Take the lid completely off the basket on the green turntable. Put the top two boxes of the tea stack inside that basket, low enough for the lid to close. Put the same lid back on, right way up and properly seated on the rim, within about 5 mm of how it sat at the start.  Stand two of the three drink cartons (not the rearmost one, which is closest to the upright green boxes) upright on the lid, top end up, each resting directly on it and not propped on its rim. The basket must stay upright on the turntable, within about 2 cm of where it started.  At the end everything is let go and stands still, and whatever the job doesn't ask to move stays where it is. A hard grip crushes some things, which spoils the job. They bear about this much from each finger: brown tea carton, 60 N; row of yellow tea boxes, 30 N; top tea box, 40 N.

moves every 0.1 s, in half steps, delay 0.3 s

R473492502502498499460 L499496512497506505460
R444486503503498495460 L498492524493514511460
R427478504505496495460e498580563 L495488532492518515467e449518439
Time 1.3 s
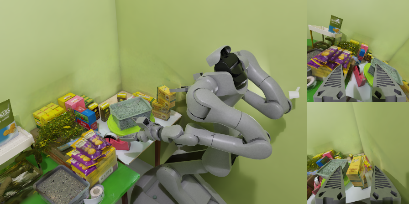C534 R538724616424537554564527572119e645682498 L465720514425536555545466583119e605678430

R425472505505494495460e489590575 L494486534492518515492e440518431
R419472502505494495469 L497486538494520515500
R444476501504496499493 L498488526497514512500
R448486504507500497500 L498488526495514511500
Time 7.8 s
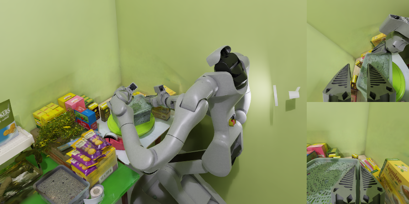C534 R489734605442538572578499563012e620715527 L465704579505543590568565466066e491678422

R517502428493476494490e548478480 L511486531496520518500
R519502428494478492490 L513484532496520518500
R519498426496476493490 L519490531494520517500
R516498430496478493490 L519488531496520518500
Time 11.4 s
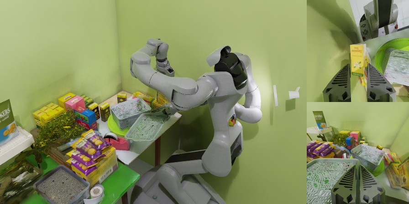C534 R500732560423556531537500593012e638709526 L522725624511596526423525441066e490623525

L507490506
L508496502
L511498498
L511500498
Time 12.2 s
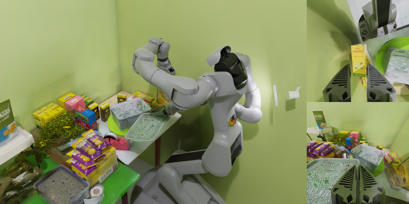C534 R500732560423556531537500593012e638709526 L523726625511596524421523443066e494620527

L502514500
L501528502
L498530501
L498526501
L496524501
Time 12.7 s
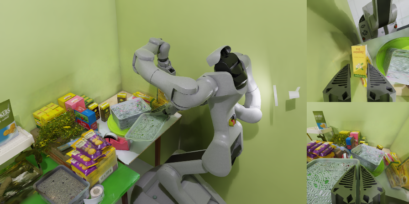C534 R500732560423556531537500593012e638709526 L524727625511596524421523443066e494621528

L496524501e503500503
L496516501502498500495e504494501
L497500503502498500495
L495496503500498500494
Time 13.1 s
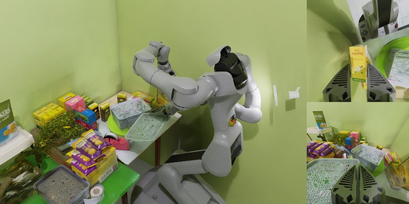C534 R500732560423556531537500593012e638709526 L524732624511596524421523444066e494623528

L495498503500498502494
L498500500500500502494
L498500500500500500494
L496500501500500500494
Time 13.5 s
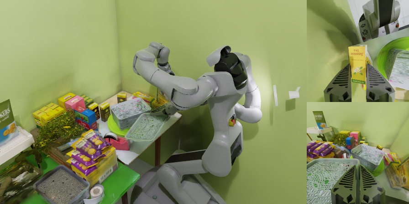C534 R500732560423556531537500593012e638709526 L524733625511596525421524443057e495622529

L496500499500500500494
L500500500500500500494
L500500500500500500494
L500500500500500500495
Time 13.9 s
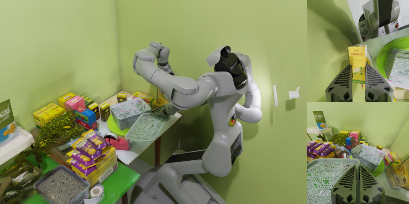C534 R500732560423556531537500593012e638709526 L524733625511596524421524443048e495622529

L500500500500500500495
L490478491500500500507
L479456483
L456466477500502500500
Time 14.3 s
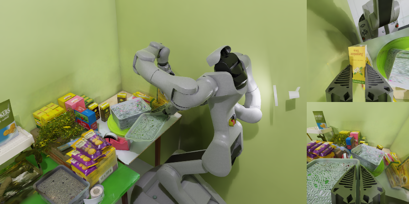C534 R500732560423556531537500593012e638709526 L524733625511596524421524443047e495622528

L437490473500506502500
L429502471500506502500
L429502471500506502500
L427502471500506502500
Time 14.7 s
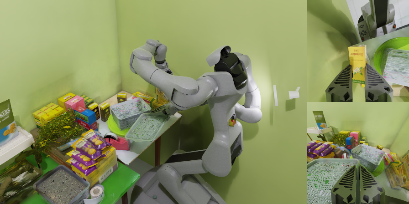C534 R500732560423556531537500593012e638709526 L518728621511596524420523444047e491619525

L429504471500506502500
L455502483
L455504481500502500500
L442506476500504500500
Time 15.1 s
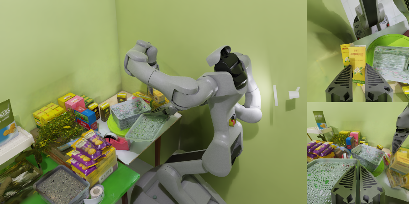C534 R500732560423556531537500593012e638709526 L504729615511597523418522448047e486619520

L429508469500506500500
L457506480
L460508478500502500500
L452508476500504500500
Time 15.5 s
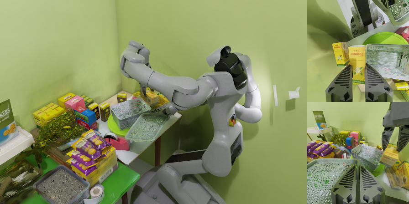C534 R500732560423556531537500593012e638709526 L493730611511597523416522450047e483619517

L450506478
L463504483498504500500
L476504488
L484504490e495508497
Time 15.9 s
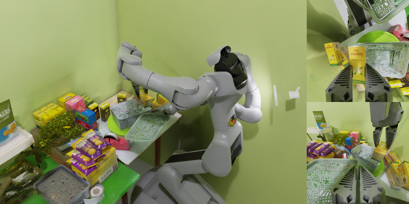C534 R500732560423556531537500593012e638709526 L484731607512597523415521452047e480620515

L483504492
L480506489500502500500
L486504491
L489504493
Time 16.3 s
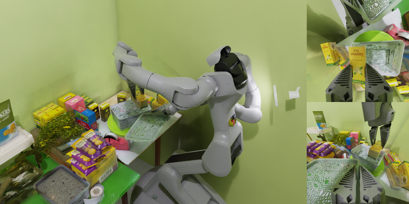C534 R500732560423556531537500593012e638709526 L478731604512597522414521454047e480621514

L491502494
L493502494
L491502496e507492506
L491502496500502500500e508490508
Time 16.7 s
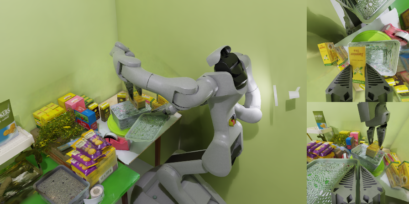C534 R500732560423556531537500593012e638709526 L475732603512597522414521454047e479622514

L492494500
L496496499
hold
hold
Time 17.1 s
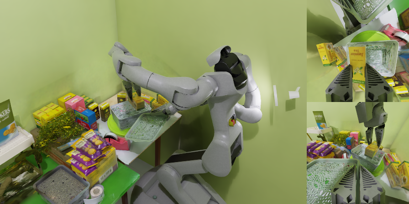C534 R500732560423556531537500593012e638709526 L474732602513597522413521455047e479621514

hold
L498528501500500498500
L500556502501500496500
L508576500
L508578502
L507572504501500496500
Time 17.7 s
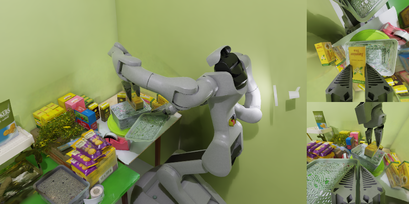C534 R500732560423556531537500593012e638709526 L473735602513597522413522455047e479622515

L508562502
L508554502
L507548504
L506546501
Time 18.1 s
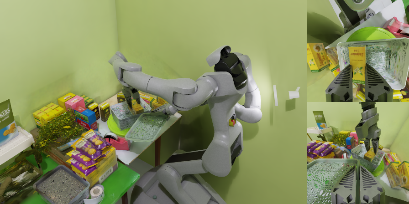C534 R500732560423556531537500593012e638709526 L473749602514596522413523456047e479630516

L506528501500500500520
L504512501500500500520
L503504503500500500511
L502504500
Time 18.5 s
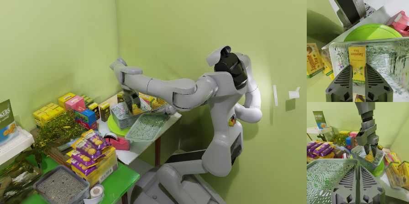C534 R500732560423556531537500593012e638709526 L473757602515596522414523456051e480635518

L502504500
L502504500
L502474500
L502446499
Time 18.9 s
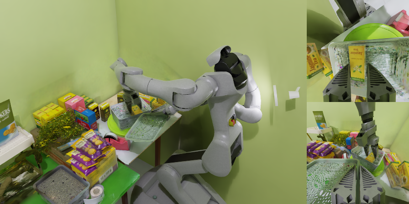C534 R500732560423556531537500593012e638709526 L473758602515596522414523456065e480635518

L500408502
L496388501e501428486
L518388512502498500500e507426489
L538396523
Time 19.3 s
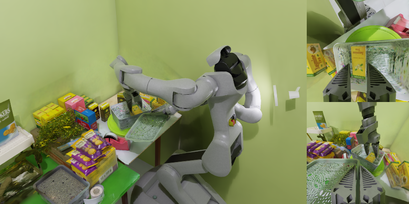C534 R500732560423556531537500593012e638709526 L474752602515596522414523455065e480632517

L553440529501496502500
L559478530501494502500
L565496530501494502500
L543496520
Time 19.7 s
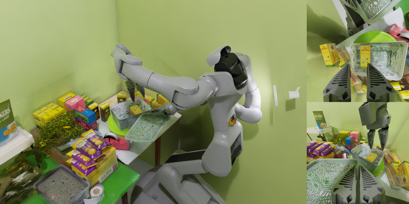C534 R500732560423556531537500593012e638709526 L480733604515596522415524454065e481621515

L545496519500496500500
L558498524500494500500
L569500529500494500500
L545498519
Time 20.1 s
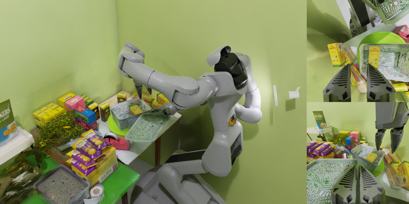C534 R500732560423556531537500593012e638709526 L491732609513596523416523451065e482618516

L546498521e506508510
L560498526502496500500e511510515
L575506524500494498500
L550502516
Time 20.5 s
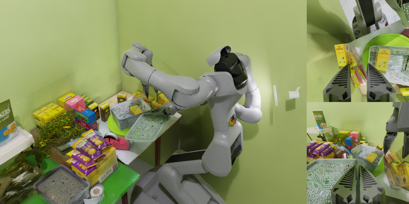C534 R500732560423556531537500593012e638709526 L501732613512596523418523448065e485618519

L549506518500496500500
L555510521
L559510522500496498500
L547508517
